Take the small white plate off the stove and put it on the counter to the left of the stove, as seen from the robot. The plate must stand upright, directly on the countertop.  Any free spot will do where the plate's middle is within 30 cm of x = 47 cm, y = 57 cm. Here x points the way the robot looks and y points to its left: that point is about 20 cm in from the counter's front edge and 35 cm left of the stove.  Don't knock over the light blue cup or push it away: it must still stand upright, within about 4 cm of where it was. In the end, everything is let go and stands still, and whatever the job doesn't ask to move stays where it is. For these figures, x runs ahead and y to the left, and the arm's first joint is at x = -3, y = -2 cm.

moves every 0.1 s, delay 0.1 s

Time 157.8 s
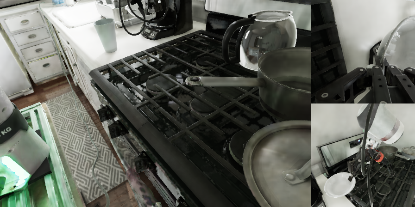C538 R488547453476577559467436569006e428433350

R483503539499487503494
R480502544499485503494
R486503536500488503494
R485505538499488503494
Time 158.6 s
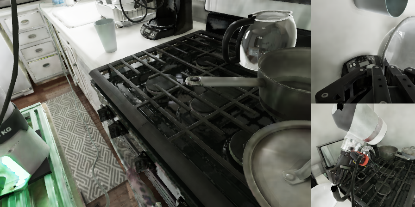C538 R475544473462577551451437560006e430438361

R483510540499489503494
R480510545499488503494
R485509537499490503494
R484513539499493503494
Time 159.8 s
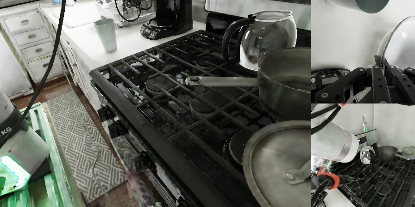C538 R459557497456578544444438555006e433450379

R500558518502501503494
R502545514502500502494
R503542513503500502494
R503537512503499502494
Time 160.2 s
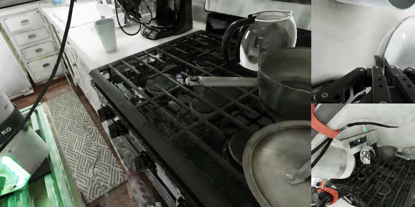C538 R459570499456579543445439556006e435456384

R502535512504499502494
R502534511504499502494
R502531511504500502494
R502525510503500502494
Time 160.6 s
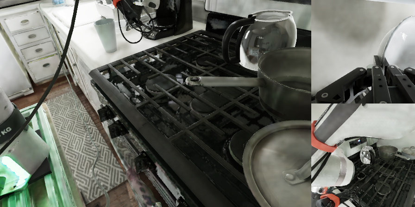C538 R459576499456579543444438556006e436459387

R502521510503500502494
R502519510503500502494
R501518510504500502494
R501519509504499502494
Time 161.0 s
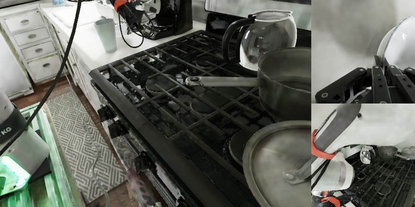C538 R459580499456579543445438556006e437461388

R501520508503499502494
R501520508503499502494
R501517509503500502494
R501514509503500502494
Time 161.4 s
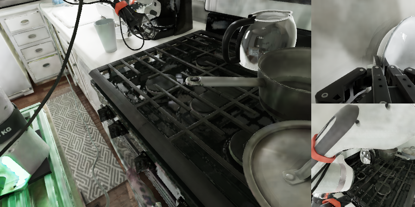C538 R459583499456579543444439556006e438462389

R501512509503500503494
R501510508503500503494
R501510508503500503494
R500510507503500502494
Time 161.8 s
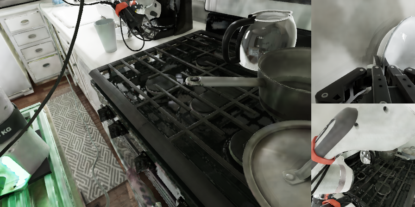C538 R460583500456578544445438556006e438463390

R500510506503499502494
R500507504
R500504503
hold
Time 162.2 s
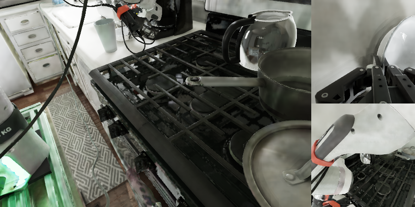C538 R460585502455576546446436554006e439465391

R499502498
R498502497
R498502497
R498501497499500500521
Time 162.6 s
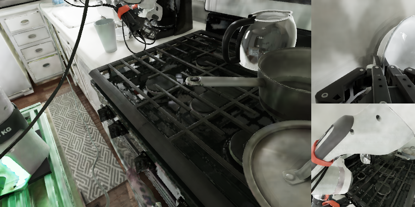C538 R460585502455576546446435553006e439466391

R498501497499500500521
R499501497499500500520
R499500498499500500511
R500501497
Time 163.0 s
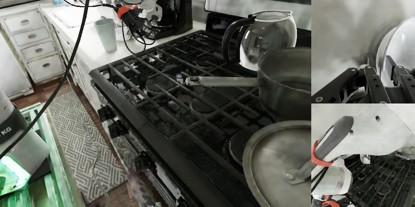C538 R459585502454576546446435553027e439466391

R501501496
R501501496
R501501496
R501501496
R501501496
R501501496
R501501496
R504496493
R507490490
R511476486
R512462484
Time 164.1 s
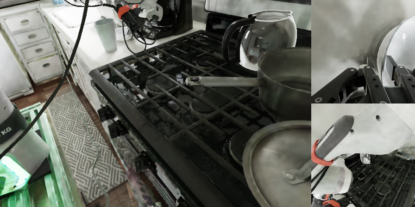C538 R462585501455577545446436554027e439465390

R507447488500500501524
R502436492500500501524
R497441495500500501531
R495450495500499501522
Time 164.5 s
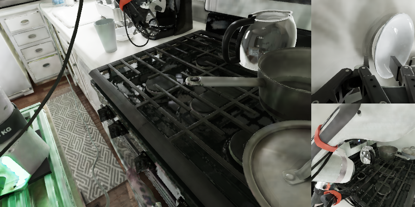C538 R465573499455577546445436554047e438459386

R494467495500499501513
R495480496
R496488497
R496491498
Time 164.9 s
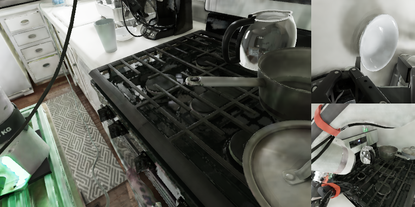C538 R464567498455577546445436554060e437455383

R497491499
R497490500
R497489500
R498491500
